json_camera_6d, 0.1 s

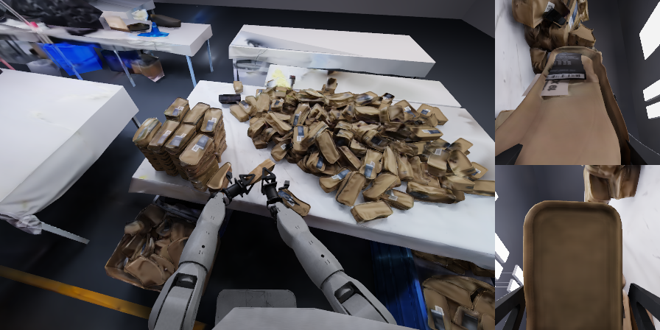R 87 49 913, -26 -78 57, 0 59 80, 89. L 28 73 895, 82 -46 35, 1 -60 -80, 61. Base. Camera 926, 0 -60 -80
{"right": {"position": [0.087, 0.049, 0.913], "rotation": [0.967, -0.207, 0.150, 0.002, 0.594, 0.804], "gripper": 0.089}, "left": {"position": [0.028, 0.073, 0.895], "rotation": [-0.577, -0.656, 0.486, 0.007, -0.599, -0.801], "gripper": 0.061}, "base": [0.000, 0.000, 0.000]}

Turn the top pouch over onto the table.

{"right": {"position": [0.086, 0.046, 0.914], "rotation": [0.966, -0.208, 0.154, -0.001, 0.593, 0.805], "gripper": 0.049}, "left": {"position": [0.028, 0.073, 0.895], "rotation": [-0.577, -0.656, 0.486, 0.009, -0.600, -0.800], "gripper": 0.020}, "base": [0.000, 0.000, 0.000]}
